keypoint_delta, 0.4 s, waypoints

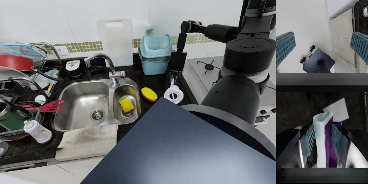R 241 640 674, -6 95 -31, 95 -4 -32, 25. L -554 287 -241, -23 95 20, 2 -20 98, 84. Base. Head -50 48. Camera 712, -1 74 67, 100 1 0

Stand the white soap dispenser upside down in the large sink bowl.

R491427456525503510478506528 L500500500 B500500499
